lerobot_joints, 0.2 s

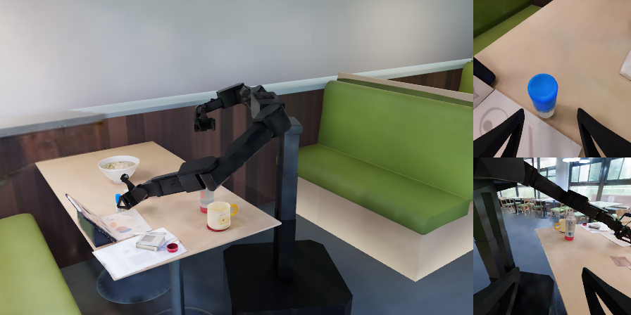R joints -51 80 68 -94 -7 74 -75, 374 -318 228, -16 99 -2, 99 16 0, 71. L joints 61 -31 -80 54 72 -7 -15, 772 180 44, 70 -44 -56, -52 -85 3, 60. Torso joints 100. Base. Camera 479 1932 879, -11 -93 -34, -99 12 0
{"right_j1.pos": -51.2, "right_j2.pos": 80.1, "right_j3.pos": 68.3, "right_j4.pos": -93.7, "right_j5.pos": -6.8, "right_j6.pos": 73.6, "right_j7.pos": -75.0, "right_grip.pos": 71, "left_j1.pos": 60.6, "left_j2.pos": -30.7, "left_j3.pos": -80.3, "left_j4.pos": 54.3, "left_j5.pos": 71.8, "left_j6.pos": -7.0, "left_j7.pos": -15.3, "left_grip.pos": 60, "t1.pos": 100.0, "forward.pos": 0.0, "left.pos": 0.0, "turn_left.pos": 0.0}

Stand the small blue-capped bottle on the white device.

{"right_j1.pos": -51.2, "right_j2.pos": 80.1, "right_j3.pos": 68.3, "right_j4.pos": -93.7, "right_j5.pos": -6.8, "right_j6.pos": 73.6, "right_j7.pos": -75.0, "right_grip.pos": 72, "left_j1.pos": 60.8, "left_j2.pos": -28.4, "left_j3.pos": -80.5, "left_j4.pos": 49.6, "left_j5.pos": 71.7, "left_j6.pos": -8.7, "left_j7.pos": -14.4, "left_grip.pos": 62, "t1.pos": 100.0, "forward.pos": 0.0, "left.pos": 0.0, "turn_left.pos": 0.0}
